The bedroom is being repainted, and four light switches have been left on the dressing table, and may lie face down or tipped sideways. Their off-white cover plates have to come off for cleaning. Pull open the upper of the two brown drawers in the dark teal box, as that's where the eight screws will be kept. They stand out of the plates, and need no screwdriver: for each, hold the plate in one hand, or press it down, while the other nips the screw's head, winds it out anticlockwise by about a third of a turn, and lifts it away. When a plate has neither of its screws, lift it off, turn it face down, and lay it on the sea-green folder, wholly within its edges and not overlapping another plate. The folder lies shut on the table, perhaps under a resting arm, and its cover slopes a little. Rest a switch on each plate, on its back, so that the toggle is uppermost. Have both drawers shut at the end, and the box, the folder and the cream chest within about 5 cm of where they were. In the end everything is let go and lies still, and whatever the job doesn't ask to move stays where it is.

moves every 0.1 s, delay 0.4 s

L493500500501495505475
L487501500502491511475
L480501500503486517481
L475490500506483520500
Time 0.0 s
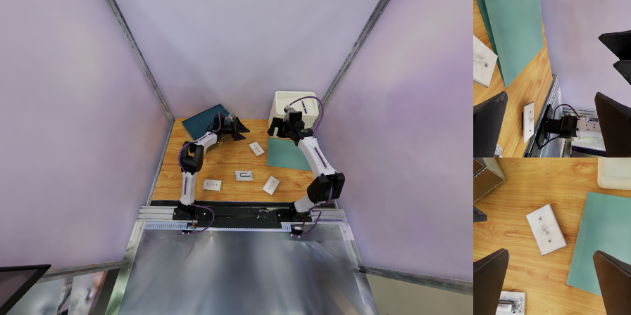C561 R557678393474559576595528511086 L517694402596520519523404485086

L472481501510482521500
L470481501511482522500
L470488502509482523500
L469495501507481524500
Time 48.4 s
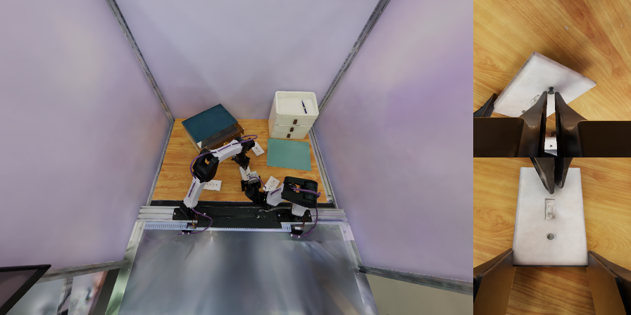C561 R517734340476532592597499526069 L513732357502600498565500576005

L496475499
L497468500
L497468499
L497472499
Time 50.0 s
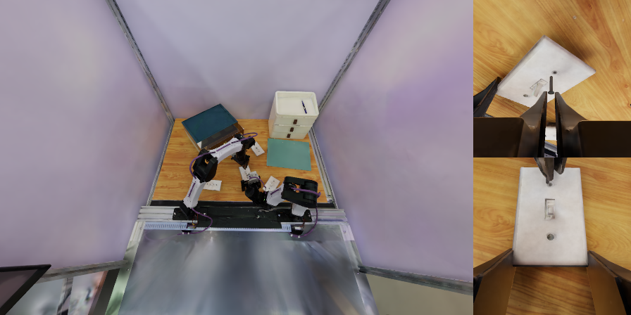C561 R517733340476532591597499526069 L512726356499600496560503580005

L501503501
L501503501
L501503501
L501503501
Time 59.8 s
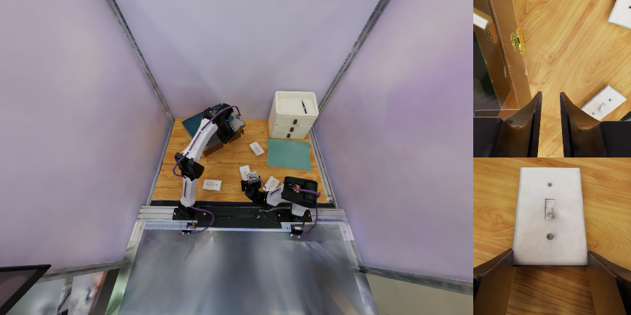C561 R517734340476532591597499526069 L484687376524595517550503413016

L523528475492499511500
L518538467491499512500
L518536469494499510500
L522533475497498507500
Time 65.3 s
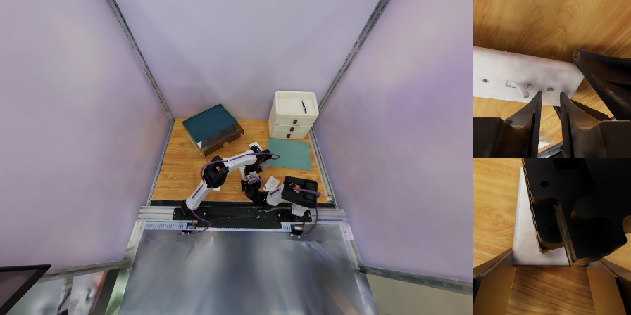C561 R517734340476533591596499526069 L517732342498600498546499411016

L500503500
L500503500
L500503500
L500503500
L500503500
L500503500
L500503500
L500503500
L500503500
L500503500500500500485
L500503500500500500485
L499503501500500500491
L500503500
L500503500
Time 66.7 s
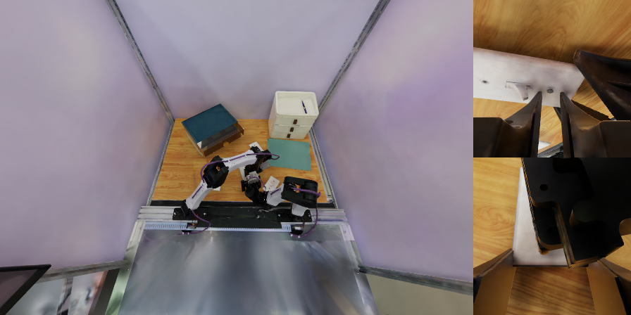C561 R517734340476533591596499526069 L517732342498600498545499411013

L500503500
L500503501500492500496
L499502501500484500496
L499502502500476500496
L499502502500471500496
L498501502500468500496
L498501502500467500496
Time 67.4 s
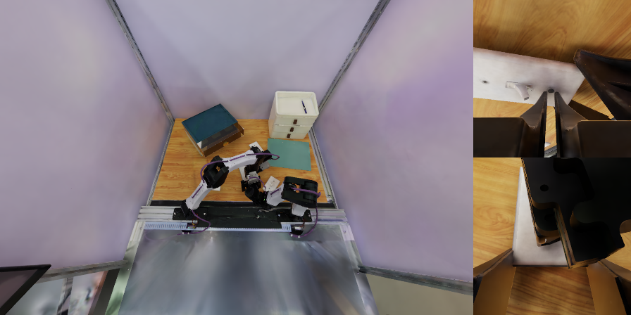C561 R517734340476533591596499526069 L517732342498600499547500412005

L498501503499467499496
L498501503499467499496
L498500503500467500496
L498500503500467500496
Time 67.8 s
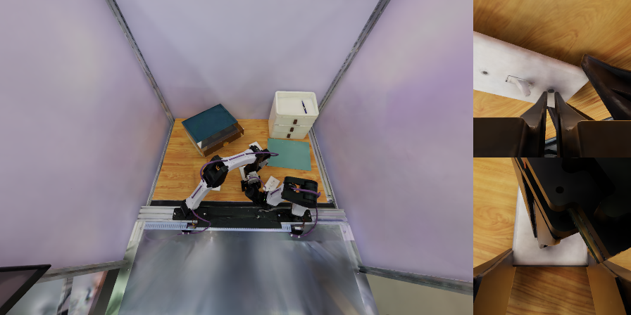C561 R517734340476533591596499526069 L517732342498600499568500427005

L498500503500466501496
L497500503500466501496
L497500503500466501496
L497500503501467500496
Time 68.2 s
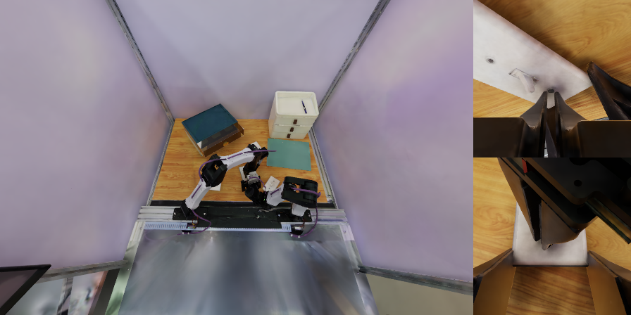C561 R517734340476533591596498526069 L517732342499600497584499446005

L497500503501467501496
L497500503501467501496
L497500503500466501496
L497500503500466501496
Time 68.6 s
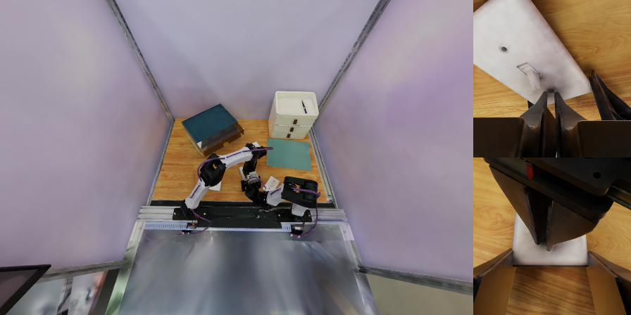C561 R517734340476533591596498526069 L517732342500600497597500476005

L496500503500466501496
L496500502500467501496
L496500502500467501496
L496500502500466502496
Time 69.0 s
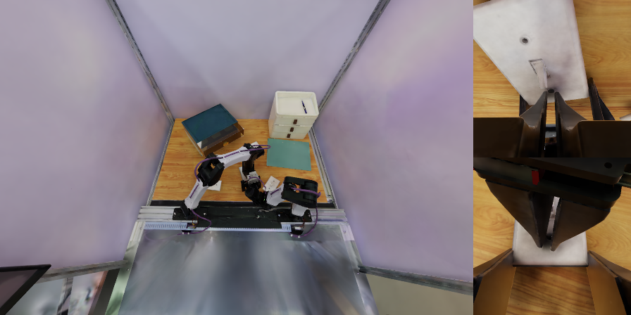C561 R517734340476533591596498526069 L517732342500600497600500501005

L496501502500466502496
L496501502500466502496
L496501502500466502496
L496502502500466502496
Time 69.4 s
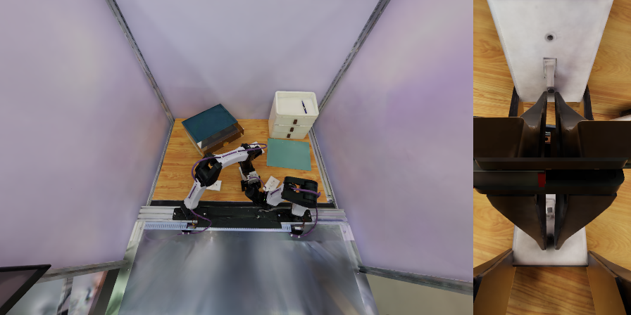C561 R517734340475533591596499526069 L517732342502600498596499529005

L496502501500466503496
L496502501500466503496
L495503501499466503496
L495503501500466502496
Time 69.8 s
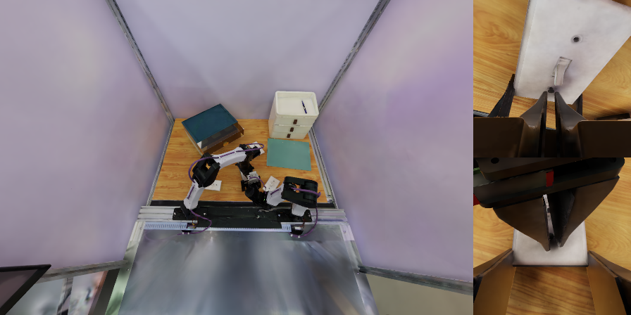C561 R517734340476532591597499526069 L517732342502600498581499558005

L495501501500475502496
L496499501500483503496
L495495502500491503496
L495492502501494503496
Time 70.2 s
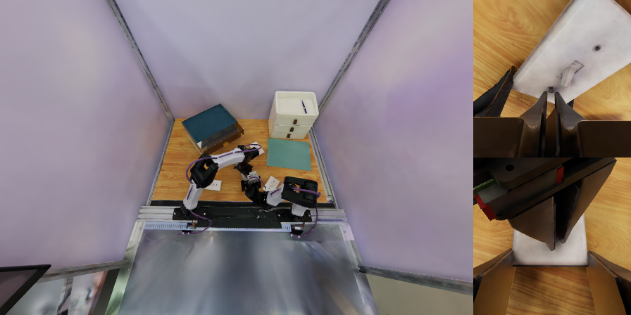C561 R517734340476532591597499526069 L517732342502600498561500579005

L495487502501496503496
L496482502501497503496
L496475502501497503496
L497468502501498502496
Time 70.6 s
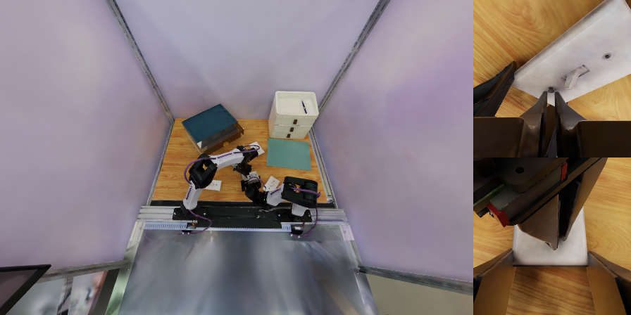C561 R517734340476532591597499526069 L516732342503600498551501586005

R501502500 L498471502
R501502500 L497477501
R501502499 L497482501
R501502499 L497483501
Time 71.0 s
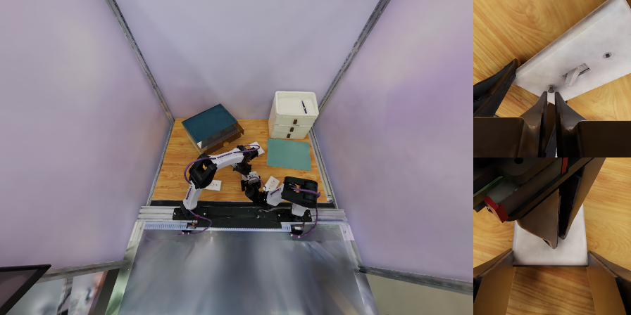C561 R517733340475532592597500526069 L516730342502600498550501587005

R501502499 L498483502
R501502500 L498483501
R501502499 L498485501
L499488500
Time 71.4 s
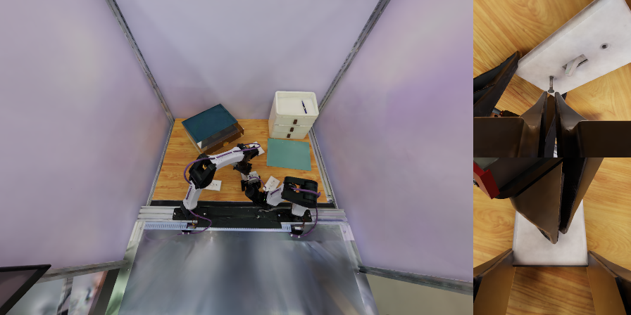C561 R517733340476532592597500526069 L516728342501600497550502587005

L499491501
L501492501
L501495502
L502498501
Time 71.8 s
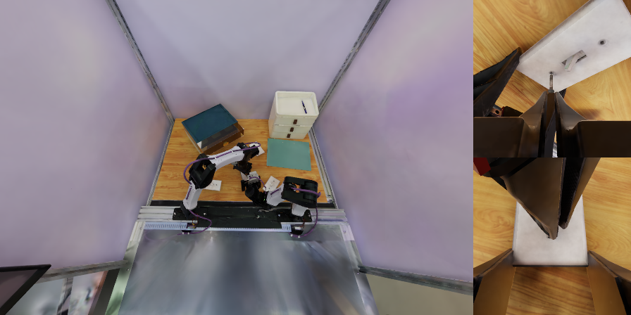C561 R517733340476532592597500526069 L516726343500600497549503587005

hold
L501502501
L501502501
L501502501
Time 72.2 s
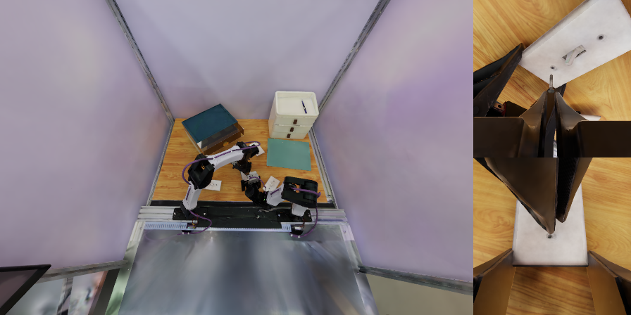C561 R517733340476532592597500526069 L515723343500600498549501587005

L501501500
L501501500
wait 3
L500493500501505500496
L500485500503509500496
L497474507505517500496
L493465513506523501496
L486463520506527502496
L479467524506529503496
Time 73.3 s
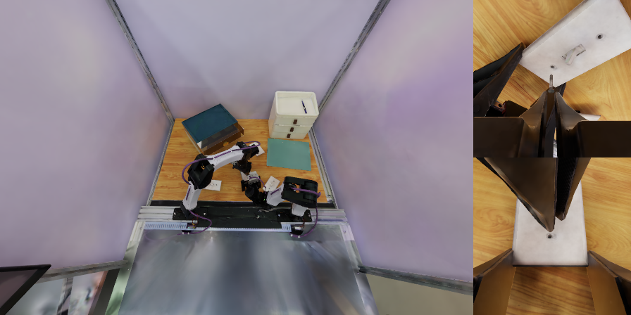C561 R517734340476532592597499526069 L516723343500600499549501587005

L472476528505530506496
L470482529504531507496
L471485529504533507496
L472491529504533508496
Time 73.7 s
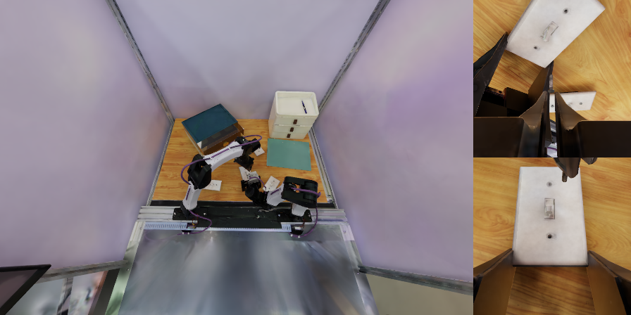C561 R517734340476532591597499526069 L517712348505600507564492577005

L469494526503533509496
L468493525503533508496
L466491523503533507496
L465490521504533507496
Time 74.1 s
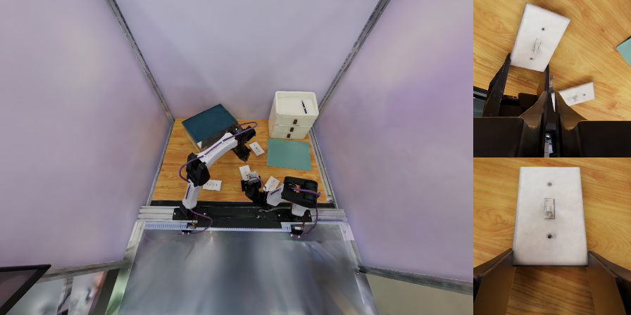C561 R517734340476532591597499526069 L511701358508599514581485557005

L464490518504534506496
L464490515503534506496
L463488513503534505496
L463484511504534503496
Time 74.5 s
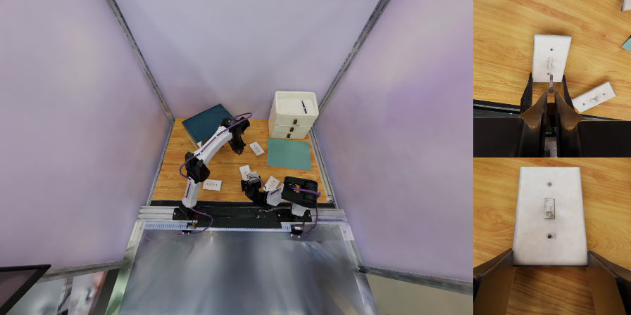C561 R517734340476532591597499526069 L502694366509598519593485533005

L463483509504534502496
L464480508505534500496
L464475509506535499496
L465473511508535498496
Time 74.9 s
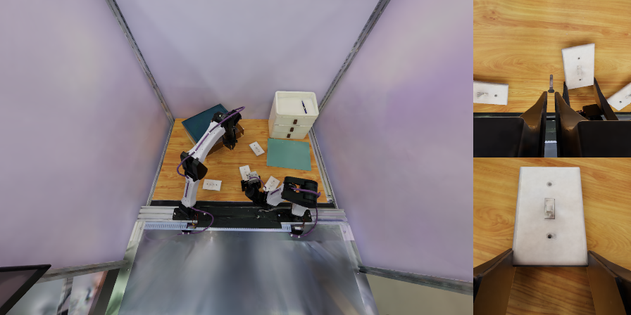C561 R517734340476532591597499526069 L489689373509597522599490503005

L468476513510534497496
L470481512512533497496
L473484514514532497496
L476487519516531496496
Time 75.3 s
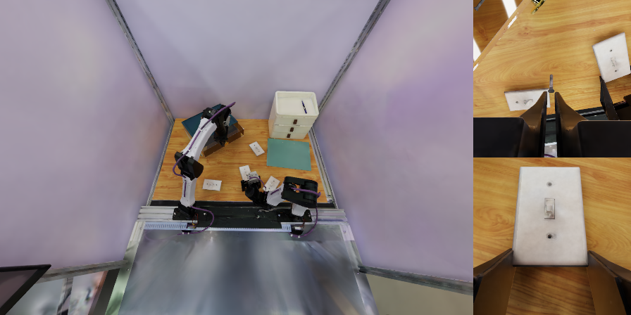C561 R517734340476532591597499526069 L478685376513597523597492479005

L478495527515532497496
L479504532512533498496
L484516529505532500496
L490527524497531501496
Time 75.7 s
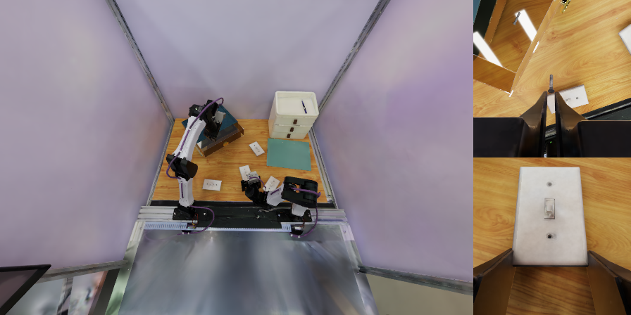C561 R517734340476532591597499526069 L465679380520594528587496452005

L498541519496527500496
L501553511496524499496
L502544503497518498496
L505534508503512496496
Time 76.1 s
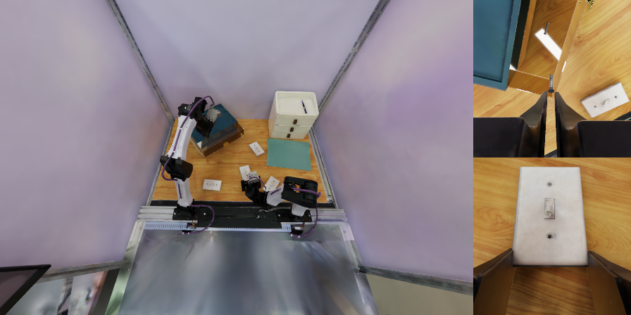C561 R517734340476532591597499526069 L456679387526592531573502432005

L508521514509508494496
L508518511508505494496
L507519510506504494496
L508517512506503494496
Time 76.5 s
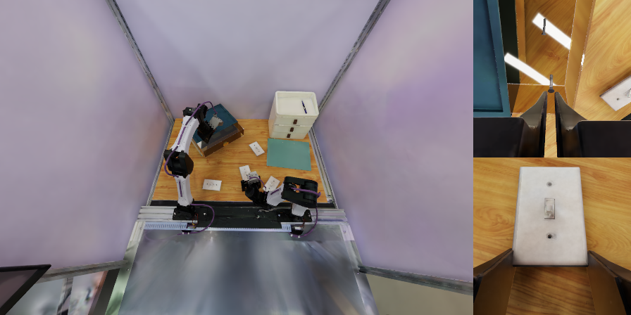C561 R517734340476532591597499526069 L455695387526595516561497421005

L507518510505503494496
L507512508505503494496
L507509508505503494496
L507506507504503494496
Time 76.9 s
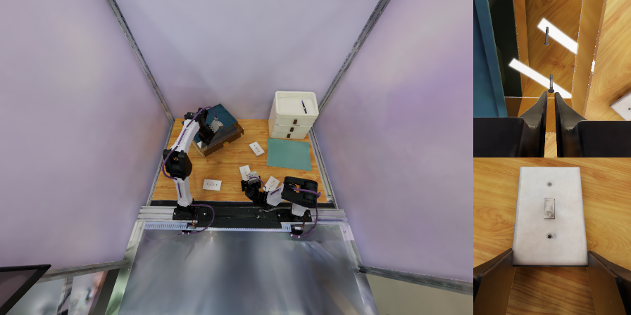C561 R517734340476532591597499526069 L455702388527595518559498420005

L506506506504503495496
L506508505503503495496
L505506503502503495496
L505506503502503495496
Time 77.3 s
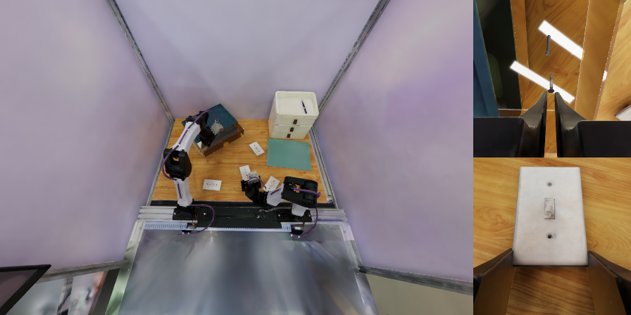C561 R517734340476532591597499526069 L455706388528594519559499419005

L505506504503503495496
L505507503502503495496
L505504503502502495496
L506500504502502495496
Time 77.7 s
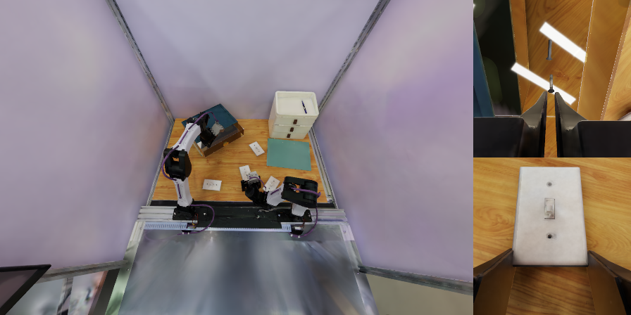C561 R517734340476532591597499526069 L455709389528594520559500419005

L505499503502502495514
L505499502502502495514
L505499502502502495512
L505499501501502496500
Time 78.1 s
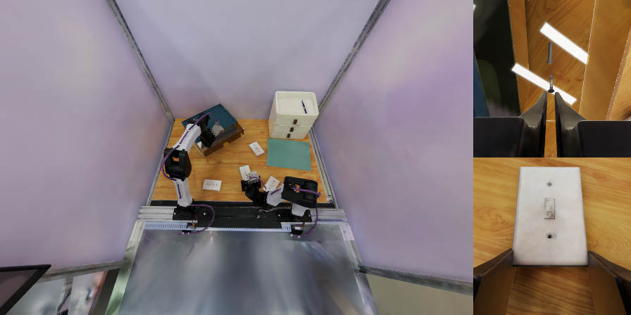C561 R517734340476532591597499526069 L455710389528594520559500419005

L504499501501502497500
L502499501
hold
hold
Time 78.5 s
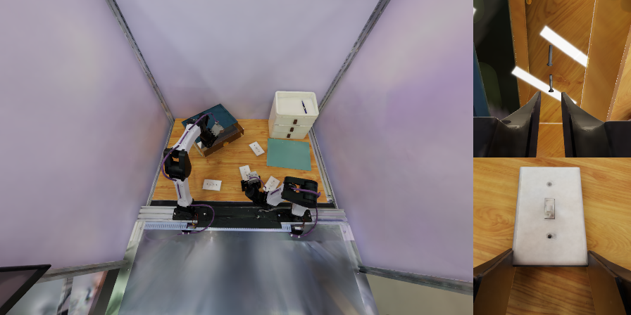C561 R517734340476532591597499526069 L456710389530593521558499419018

hold
hold
hold
L500492499
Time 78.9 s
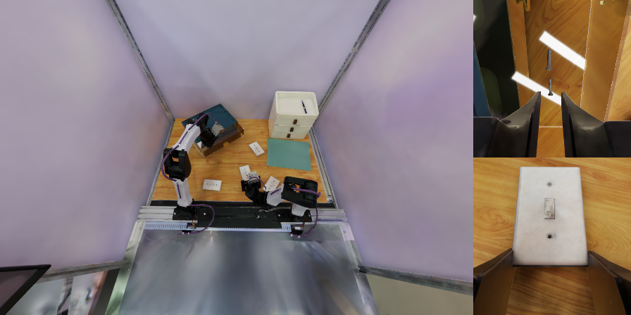C561 R517734340476532591597499526069 L457710390533592521557499418018

L500484499
L500466499499497500500
L500449500500494501500
L500438499498487501500
L500439493494481502500
L507453484492477501500
L513469477491476501500
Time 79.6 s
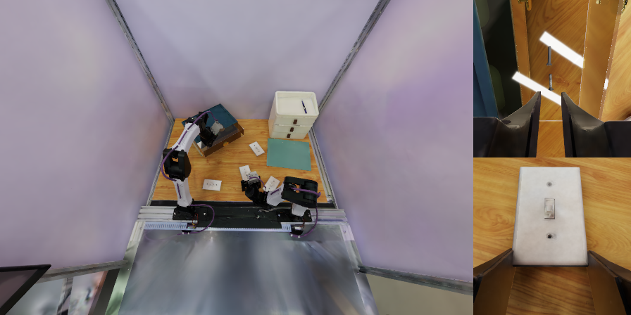C561 R517734340476532591597499526069 L457701391533591524557501418018

L524494468486477503500
L532503468485477505500
L529506475487479505500
L528518478489478505540
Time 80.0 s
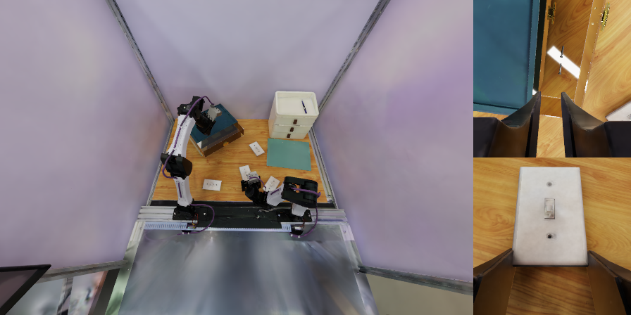C561 R517734340476532591597499526069 L459678392532588535570503428018

L526529481490477505540
L528534481492476505540
L521519490499480504530
L524512493504481502525
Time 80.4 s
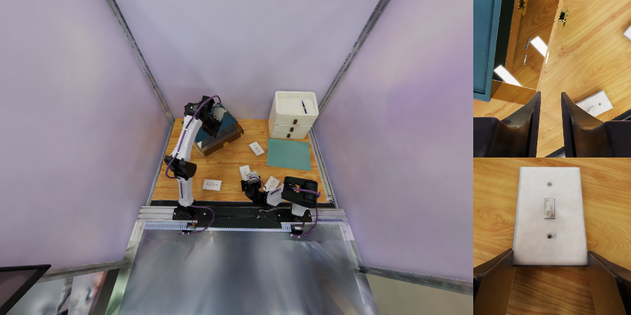C561 R517734340476532591597499526069 L470675382528591531578497438029

L523513495505479502513
L526521492504478502500
L522519496504482502500
L524522496504482502500
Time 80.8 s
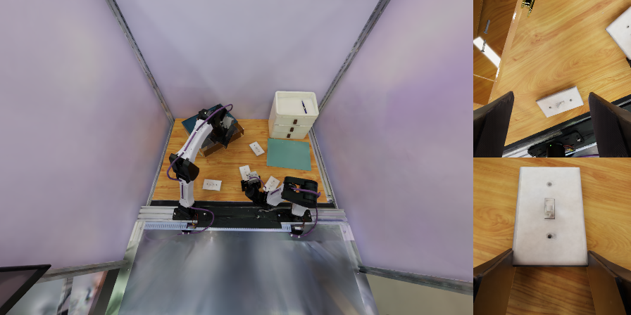C561 R517734340476532591597499526069 L479685374520595524587495450085

L523522497504480502500
L526526494504478502500
L520520497504482502500
L522522496504481502500
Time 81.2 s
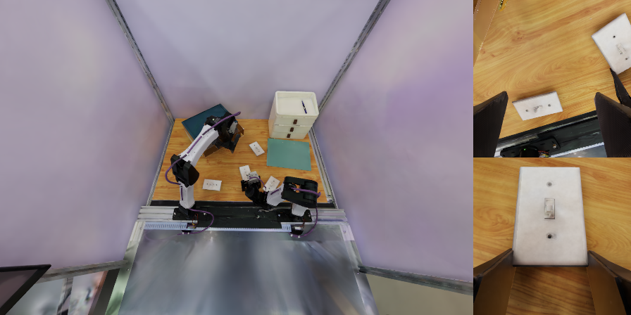C561 R517734340476532591597499526069 L485691369515596525592495461085

L522524497504480502500
L525531493504478503500
L520527495503482504500
L522530495502482504500
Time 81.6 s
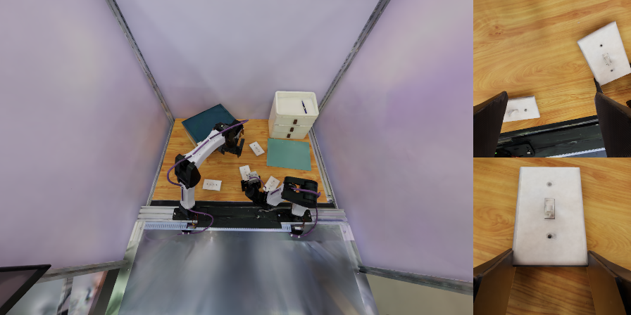C561 R517734340476532591597499526069 L493699365511596526597496475085

L522535496502480505500
L525544494501478506500
L519540495501482507500
L519542493501483506500
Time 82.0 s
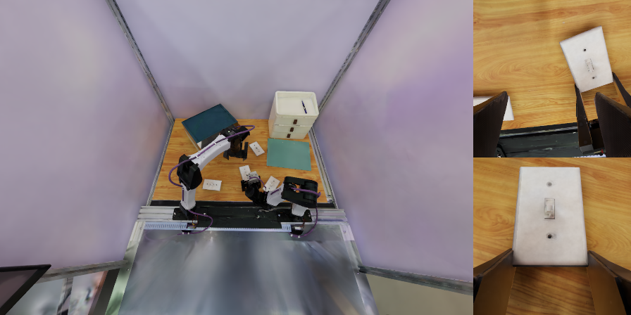C561 R517734340476532591597499526069 L499703360509596528599495487085

L517542494501481506500
L519545494501480506500
L514542496501483507500
L510541498502486506500
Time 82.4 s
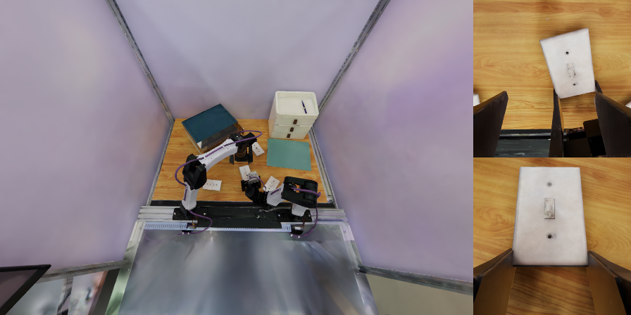C561 R517734340476532591597499526069 L507710357504596528600495501085

L504536502503488506500
L500535505504490506500
L498532505503492507500
L496527504503494507500
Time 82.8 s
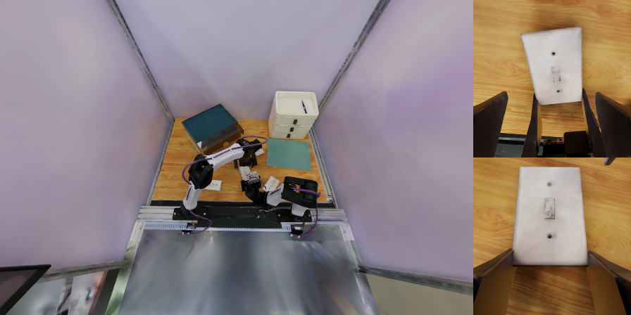C561 R517734340476532591597499526069 L513719353500597525599497514085

L496521503503496507500
L496517503503497507500
L495516503503497507500
L495516503503498507500
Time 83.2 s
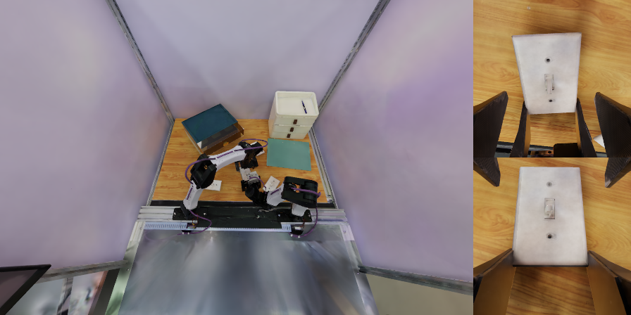C561 R517734340476532591597499526069 L514725353498597525598496522085

L495516502503498507500
L495515502502498507500
L495511501501499506500
L496510502501499503500
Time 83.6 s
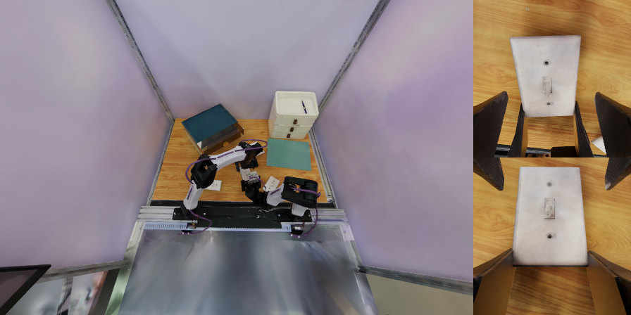C561 R517734340476532591597499526069 L515725354498597526597496523085

L497507502
L498506501
L500507501
L501506501
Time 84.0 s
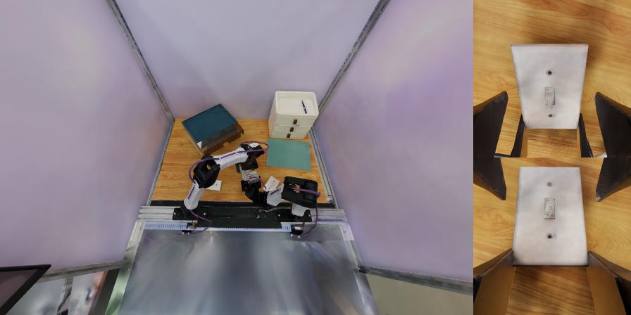C561 R517734340476532591597499526069 L514730354492596527597501524085

L502507501
L501506501
L502506501
L502506501
